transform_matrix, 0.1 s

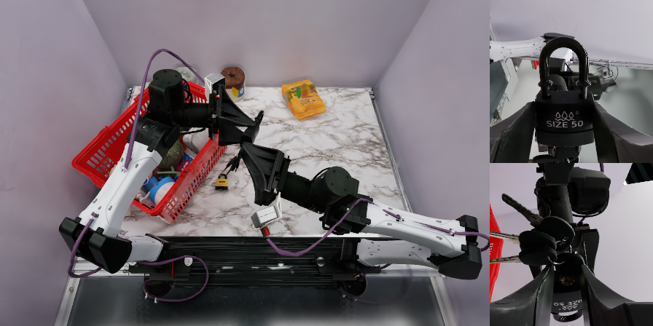R 150 34 443, 29 93 24, -5 -23 97, 25. L 219 28 439, 4 -100 -9, 4 -9 100, 53. Camera -147 38 932, 49 -1 -87, 0 -100 1
right matrix: -0.955 -0.049 0.292 0.150 0.296 -0.233 0.926 0.034 0.023 0.971 0.238 0.443; gripper: 0.025
left matrix: 0.999 0.038 0.036 0.219 0.040 -0.087 -0.995 0.028 -0.035 0.995 -0.088 0.439; gripper: 0.053

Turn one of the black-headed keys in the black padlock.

right matrix: -0.934 0.006 0.357 0.155 0.355 -0.084 0.931 0.027 0.035 0.996 0.076 0.446; gripper: 0.000
left matrix: 1.000 0.011 0.012 0.209 0.013 -0.071 -0.997 0.030 -0.010 0.997 -0.072 0.447; gripper: 0.012
